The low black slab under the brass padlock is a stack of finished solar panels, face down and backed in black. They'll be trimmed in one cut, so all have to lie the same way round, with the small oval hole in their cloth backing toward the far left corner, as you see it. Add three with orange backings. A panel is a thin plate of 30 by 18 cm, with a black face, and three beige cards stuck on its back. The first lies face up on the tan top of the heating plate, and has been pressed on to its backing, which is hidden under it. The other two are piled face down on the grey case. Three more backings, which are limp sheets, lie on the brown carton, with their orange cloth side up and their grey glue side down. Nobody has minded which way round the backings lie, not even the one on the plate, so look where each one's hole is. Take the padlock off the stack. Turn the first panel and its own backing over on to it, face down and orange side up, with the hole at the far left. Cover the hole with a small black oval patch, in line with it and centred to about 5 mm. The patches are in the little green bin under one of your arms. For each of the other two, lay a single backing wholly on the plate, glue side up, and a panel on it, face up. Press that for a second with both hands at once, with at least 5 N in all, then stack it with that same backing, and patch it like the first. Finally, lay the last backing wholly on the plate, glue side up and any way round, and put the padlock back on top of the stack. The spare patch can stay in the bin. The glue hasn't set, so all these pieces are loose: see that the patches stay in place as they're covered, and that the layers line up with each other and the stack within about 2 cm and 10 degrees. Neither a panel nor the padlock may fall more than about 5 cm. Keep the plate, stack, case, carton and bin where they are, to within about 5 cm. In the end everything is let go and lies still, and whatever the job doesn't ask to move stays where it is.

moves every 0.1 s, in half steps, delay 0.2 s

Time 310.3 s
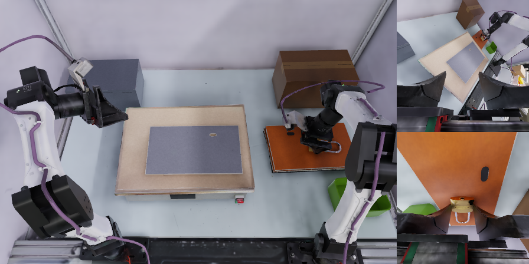C557 R594721373478598499513504599057 L443659368580536549561453436086

R505504507
R504504503
R504504501
R504502501
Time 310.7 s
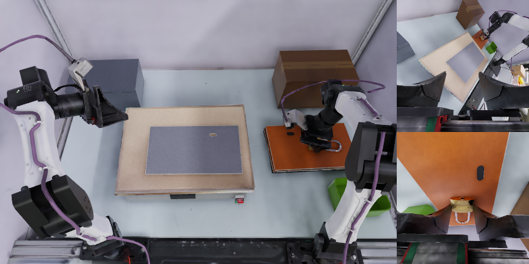C557 R594721375478598501514502599057 L443659368580536549561453436086

R504504501
R502502500
hold
R502502500500500498518
R502502500500500498518
R502502498500500498517
R500496492
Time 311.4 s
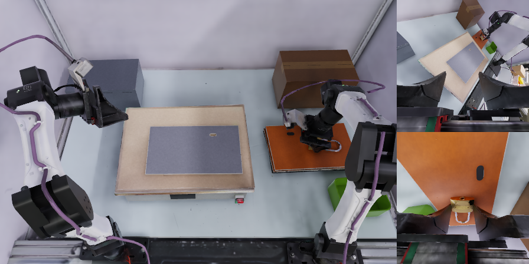C557 R595722376479598502514501599071 L443659368580536549561453436086

R498494489
R496494489
R496494489
R496462489
R498432491
R498390487
R499356485
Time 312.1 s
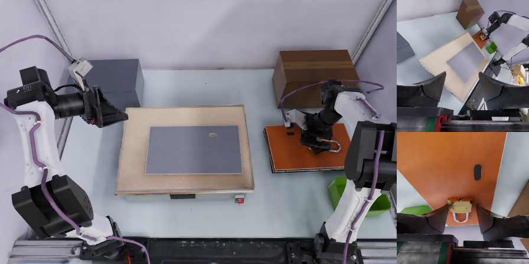C557 R595721375480598501514502599073 L443659368580536549561453436086

R499342463502498500512
R501342435500498502512
R501384435496498501509
R500426449
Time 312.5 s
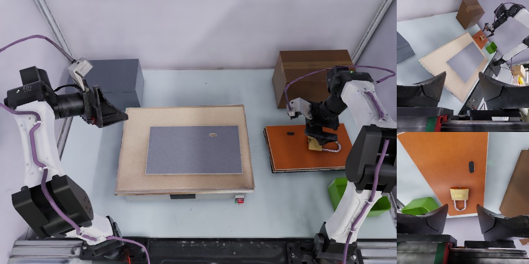C557 R595706376480598503514499599080 L443659368580536549561453436086

R497462467
R496478479
R496478487
R497478493
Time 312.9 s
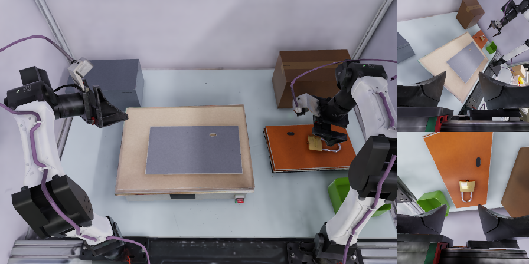C557 R595697370480598501515503599084 L443659368580536549561453436086

R498480500
R500484502
R500490502
hold
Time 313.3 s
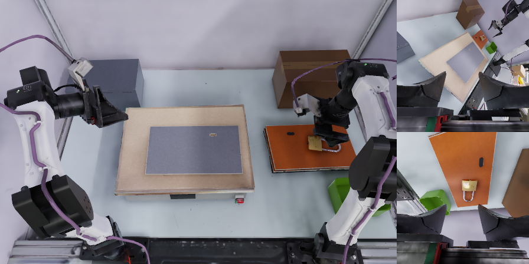C557 R595695369480598500514503599084 L443659368580536549561453436086

hold
hold
hold
hold
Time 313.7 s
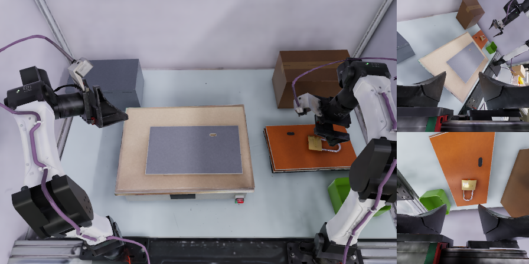C557 R595694369480598501513502599084 L443659368580536549561453436086

hold
hold
hold
hold
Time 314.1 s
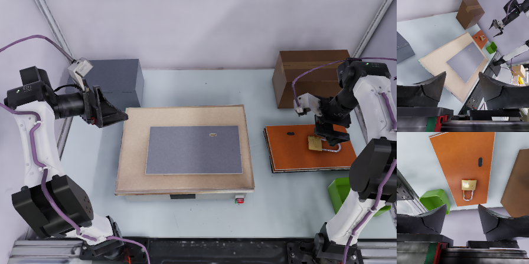C557 R595694369480598501513502599084 L443659368580536549561453436086

hold
hold
hold
hold
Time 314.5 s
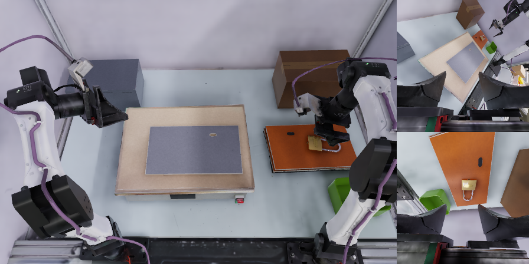C557 R595694369480598501513502599084 L443659368580536549561453436086

hold
hold
hold
hold
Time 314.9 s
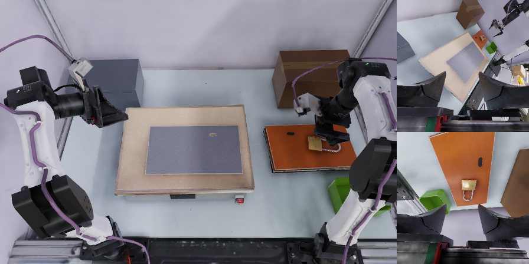C557 R595694369480598501513502599084 L443659368580536549561453436086

done
